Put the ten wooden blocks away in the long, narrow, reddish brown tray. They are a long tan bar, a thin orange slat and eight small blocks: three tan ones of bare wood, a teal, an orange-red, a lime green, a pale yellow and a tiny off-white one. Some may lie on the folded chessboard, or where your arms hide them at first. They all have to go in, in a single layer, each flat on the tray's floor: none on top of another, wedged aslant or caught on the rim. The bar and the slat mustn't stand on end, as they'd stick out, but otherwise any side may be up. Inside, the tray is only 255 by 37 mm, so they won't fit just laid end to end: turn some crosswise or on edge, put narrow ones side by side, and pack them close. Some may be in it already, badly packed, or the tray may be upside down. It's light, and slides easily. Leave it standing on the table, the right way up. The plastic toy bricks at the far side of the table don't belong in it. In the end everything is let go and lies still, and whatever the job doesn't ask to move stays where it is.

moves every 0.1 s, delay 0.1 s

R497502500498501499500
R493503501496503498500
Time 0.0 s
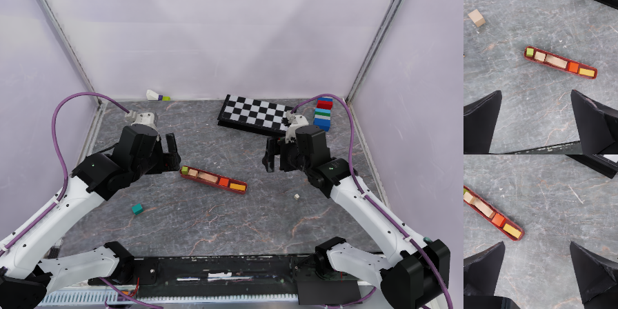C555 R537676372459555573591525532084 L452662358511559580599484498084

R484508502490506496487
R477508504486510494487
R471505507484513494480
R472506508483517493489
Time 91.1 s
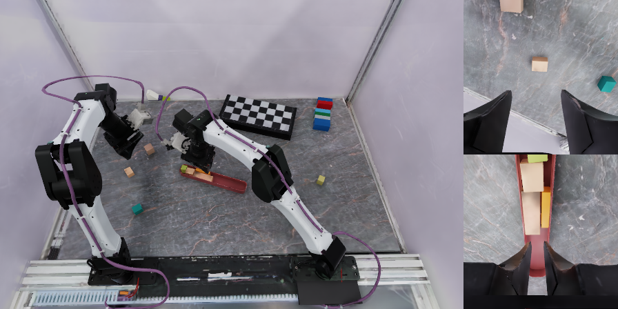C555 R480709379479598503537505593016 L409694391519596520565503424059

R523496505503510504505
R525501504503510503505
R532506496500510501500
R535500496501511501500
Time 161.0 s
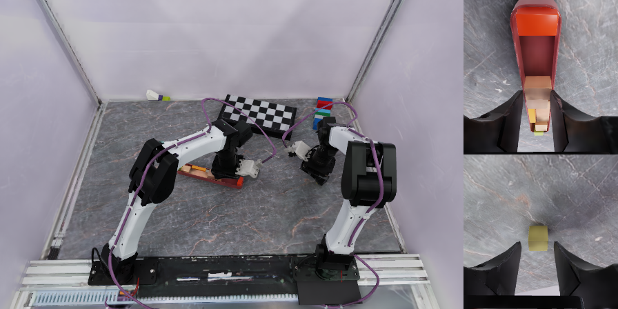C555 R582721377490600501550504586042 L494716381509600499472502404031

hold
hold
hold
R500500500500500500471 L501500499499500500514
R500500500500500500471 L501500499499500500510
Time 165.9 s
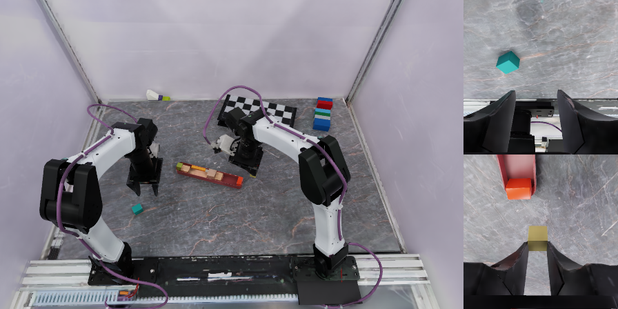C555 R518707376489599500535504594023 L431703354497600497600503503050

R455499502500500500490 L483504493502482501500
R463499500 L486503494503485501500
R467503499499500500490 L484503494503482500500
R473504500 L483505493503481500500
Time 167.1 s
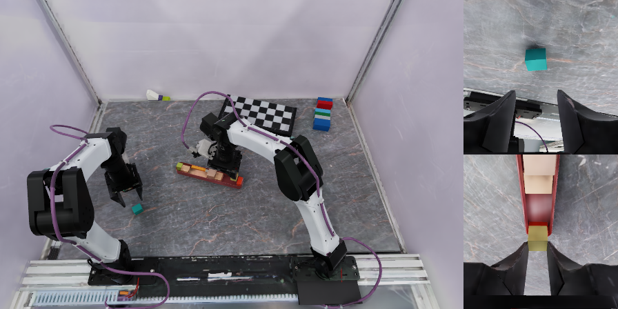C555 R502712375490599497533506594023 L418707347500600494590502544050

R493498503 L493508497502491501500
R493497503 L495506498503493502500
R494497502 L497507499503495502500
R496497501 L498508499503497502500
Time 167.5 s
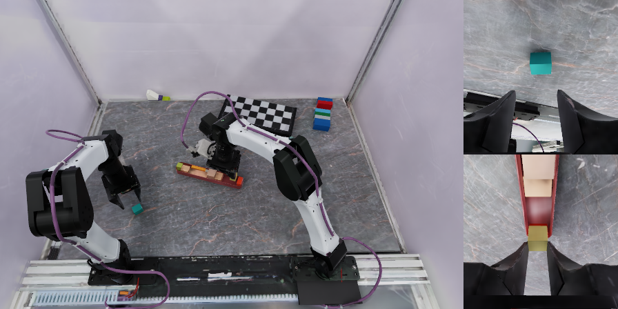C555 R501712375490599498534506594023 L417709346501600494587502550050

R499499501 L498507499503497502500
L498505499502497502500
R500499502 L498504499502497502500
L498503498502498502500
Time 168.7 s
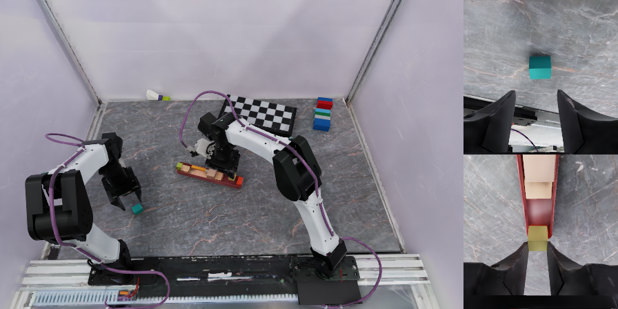C555 R500712375489599498534505594023 L417711346500600498585501552050

hold
hold
hold
hold
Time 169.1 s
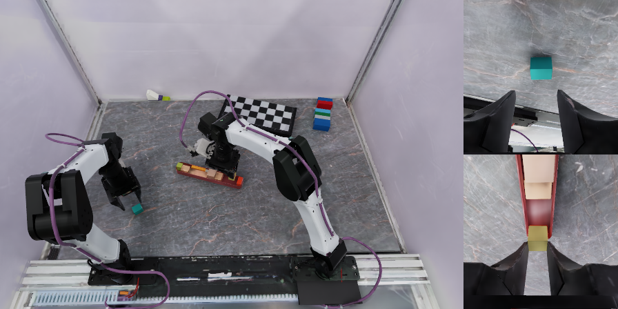C555 R500711376489599498534505594023 L416711346499600497585502552050

hold
R502500500500498500490 L501503499
R504501500501497500490 L502505500
R504503500 L503508500
R504505499 L504510501
R505506496 L504510502
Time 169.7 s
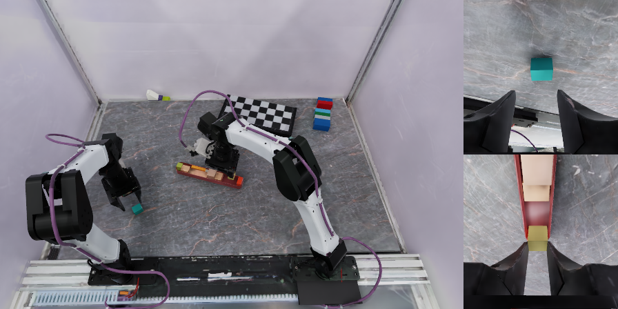C555 R499712377488599500533504594023 L416712346499600498585502552050

R506507495 L504511502
R506508495 L503512502
R506507495 L503511501499500499500
R505507495 L503511501
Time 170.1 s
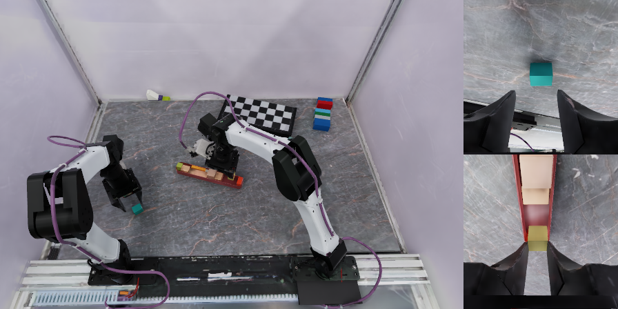C555 R499713377488599500532504595023 L416714346499600498585502553050

R505508495 L503511501
R506507495 L504511501
R506509495 L504511500
R507511494498499498490 L504511501
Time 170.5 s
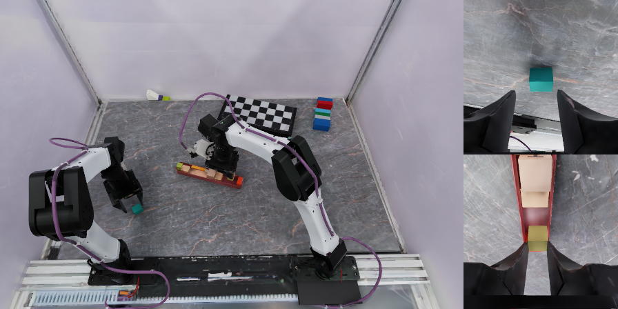C555 R499714377488599500532504595023 L417716346499600498585502553050

R506512494498498498490 L503510501
R506513494498498498490 L503509501
R506513494498499498490 L503507501
R506514494498499498490 L504505500
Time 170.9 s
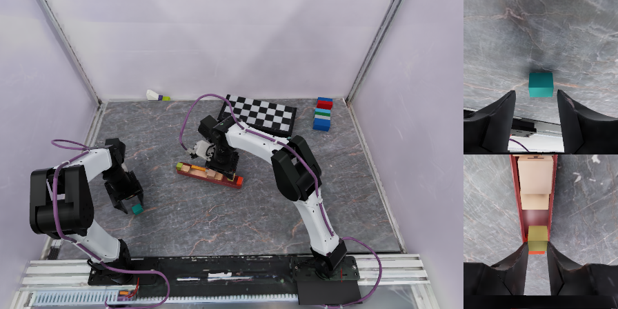C555 R499715377488599501532503595023 L417718346499600498585502553050

R506512494498499498490 L504504500
R507511494498499498490 L504504499
R507509494498499497490 L503503499
R507509494497499497490 L503502499
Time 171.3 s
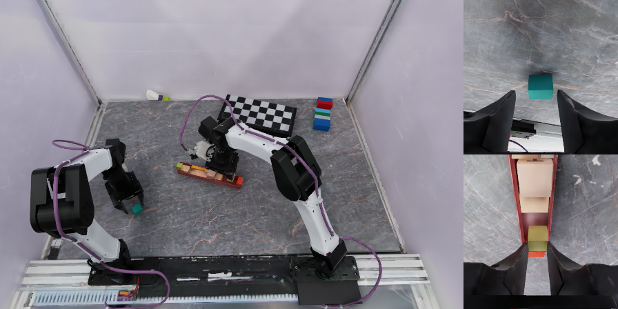C555 R499717377487599501532503595023 L417719346499600497585502553050

R507508493497499497490 L503501500
R507508493497499497490 L502500500
R507508493497499497490
R505507494498499498490
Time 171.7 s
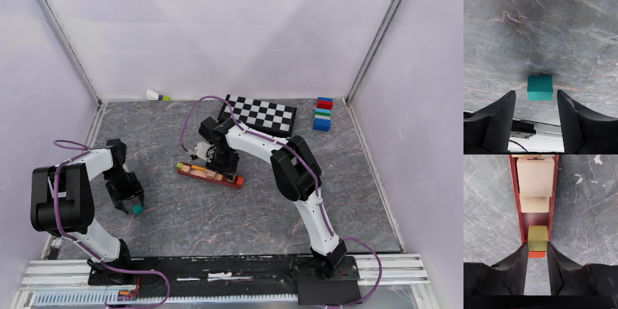C555 R499717377488599500532503595023 L417719346499600497585502553050

R503504497
R502502498
hold
hold
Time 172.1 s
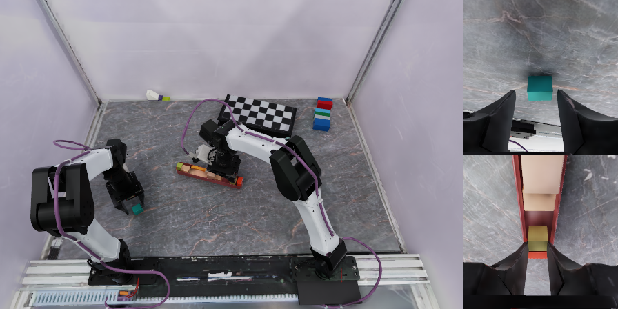C555 R501719375490599499531504595023 L417719346499600497585502553050

R501499500500500500490
R502499500499500500490
R505499499498500499490
R507499498
R507499498498500498490
R507499497497501498490
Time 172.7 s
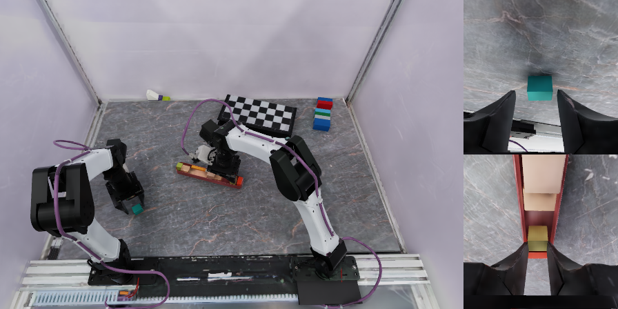C555 R501719375490599498530505595023 L417719346499600497585502553050

R506500497497501498490
R506501497497501498490
R505501497497501498490
R504501497498501498490
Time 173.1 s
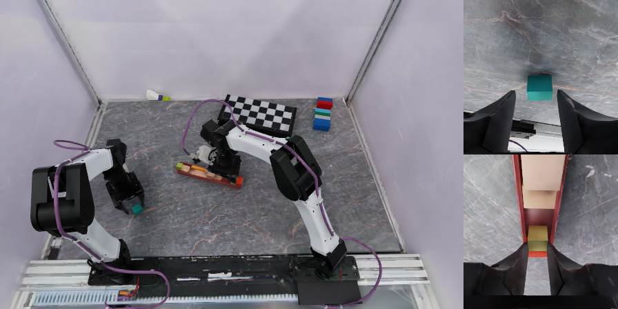C555 R502719375491600498530505595023 L417719346500600497585502553050

R504501497
R504500498
R504500498
R504500498
R503500499
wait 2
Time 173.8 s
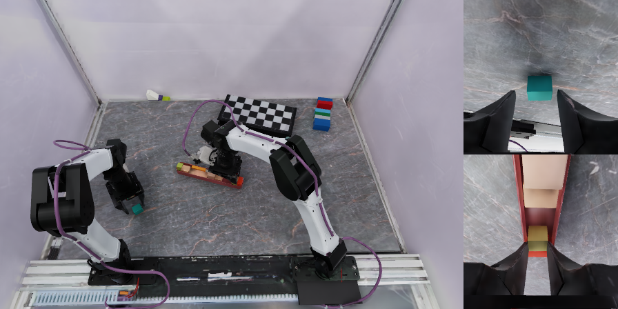C555 R503720374492600496531506595023 L417719346500600497585502553050

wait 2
R499498501
R498498501
R498498501
R498498501
R498498501
R498498501
R498498501
hold
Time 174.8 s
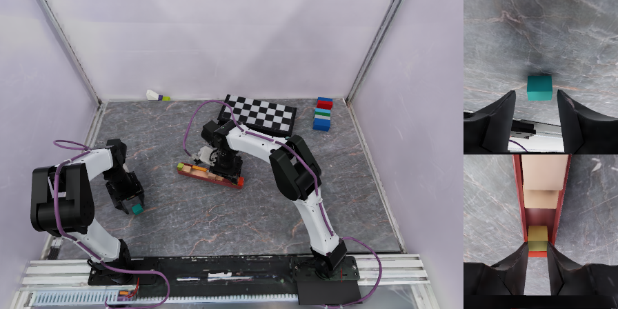C555 R503720374493600496531506595023 L417719346500600497585502553050

hold
hold
hold
R499500500500500501514 L500500500500500500470
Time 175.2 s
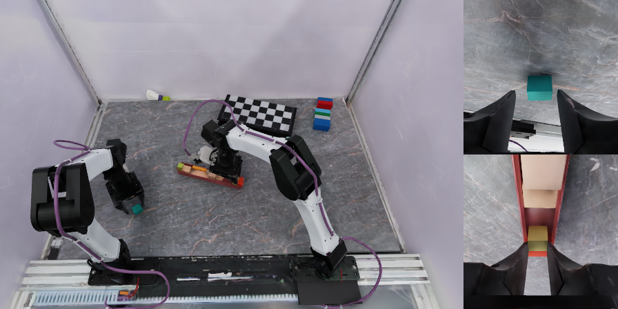C555 R503719374493600496531506595023 L417719346500600497585502553050

R499500500500500501509 L500500500500500500470
R499500500500500501508 L500500500500500500478
L500500500500500501491
L500500500500500501491
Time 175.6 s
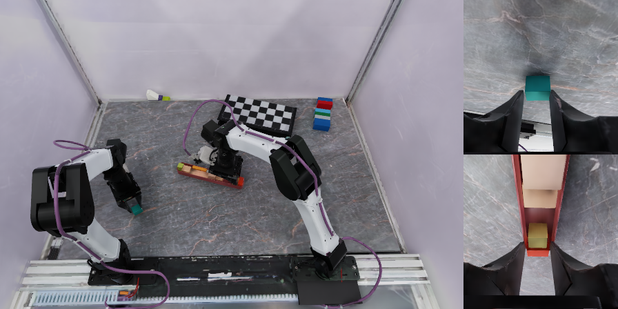C555 R503719374493600496531506595032 L417719346500600497585502553029

L500500500500500500491
hold
R499493502502500502500 L500496502502500501490
R498485503503500503500 L500493504504500501490
R496477505505500505500 L501489506506500501490
R495469506507500506500 L502486508507499501490
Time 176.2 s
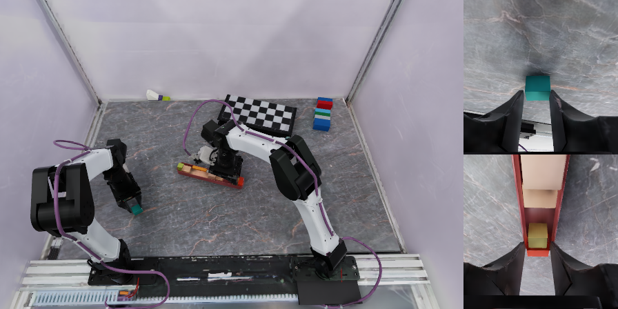C555 R503719374493600496531506595032 L417719346500600497585502553029

R498465505508501507500 L513479512508496501490
R500464505508502508500 L524474516508493500490
R501471503506502506500 L522477514507494500490
R510475500504505506506 L527476518505490500490
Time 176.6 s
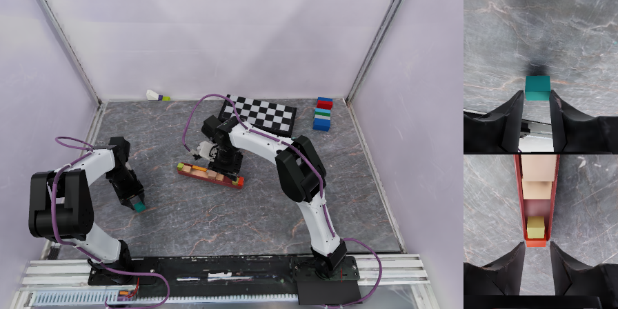C555 R502712376488599501531503595032 L421716348499600502584500554029

R518478497503508505506 L530476520504487500490
R524476495503511506500 L538475521503485499490
R518476497503509507500 L531480517502488499490
R518474497504510508507 L531485515500486499490
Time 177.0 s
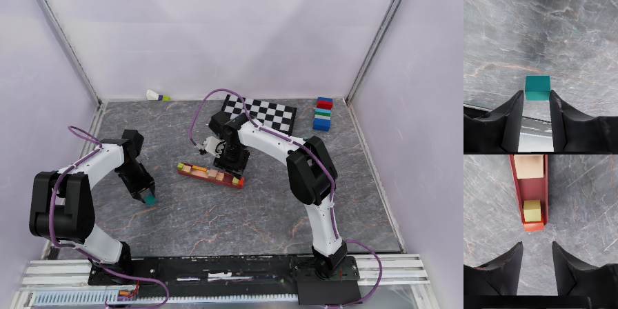C555 R509706375485599504539502592038 L433710353500600506580497560029

R520477496504512509507 L533487514498485500490
R527478492503514509505 L541486517499484499490
R522480495503512508500 L535487516500487499490
R521479496505512509508 L533487516501485499490
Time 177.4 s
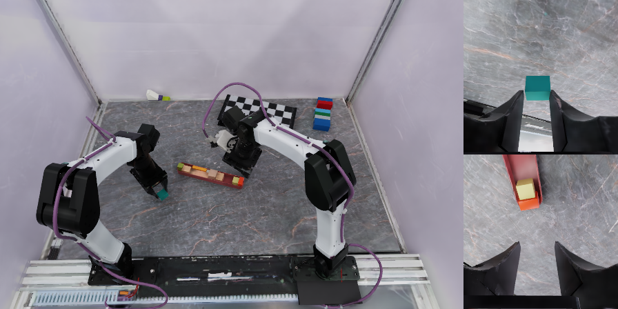C555 R517700374481598509550502586044 L444708355500600504574498567029

R520481496505512509508 L534488516500484499490
R526484492504514509506 L542488518499483499490
R520485496504512507500 L536489515500487499490
R520485497505512508506 L536491515500486499490
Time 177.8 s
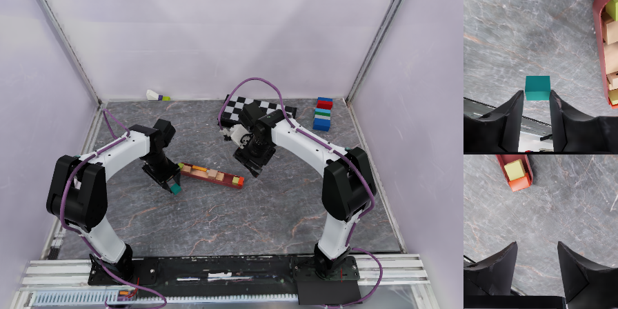C555 R524696373477596513559503580052 L453706359500600503567498575029

R520486496506512508506 L536491515499485498490
R527488493505514508500 L543490518499484498490
R522488496505512507500 L536492515500487498490
R521488498506512507500 L536493513500486498490
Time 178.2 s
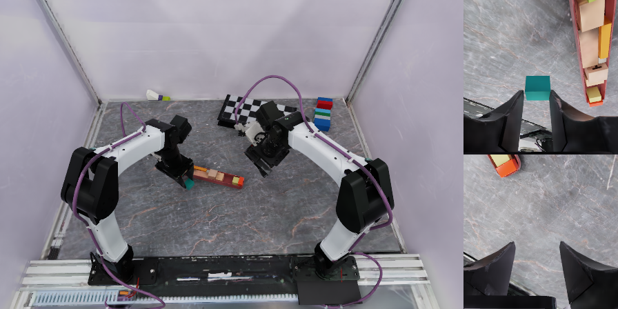C555 R532692372474595520569504572058 L464706362500600502558498581029

R520491497507512507500 L536493513499485498490
R526493495506514507500 L544493517499484498490
R521492497506512506500 L537494515500487498490
R520491499507512507500 L536497513499487498490
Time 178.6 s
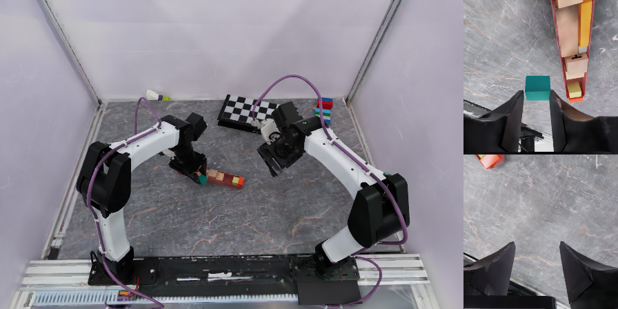C555 R542689370474592528579504561058 L477706366501600502548498588029

R518495499507511506500 L533497512499487498490
R521498497506511506500 L536497514500487498490
R520497499506510505500 L535498513500488498490
R511497501506506505500 L523497508500491498490
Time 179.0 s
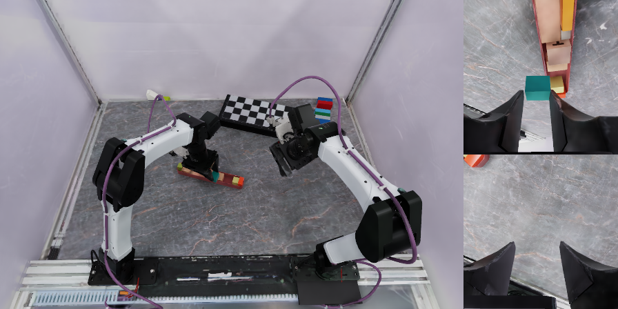C555 R548688369474590534585505552058 L486707369502600501540498592029

R507500501505505504500 L518498508500492498490
R505503501505504504500 L514498508500493499490
R506504501505504503500 L516499509500494499490
R506503502505504503500 L516500507500495499490
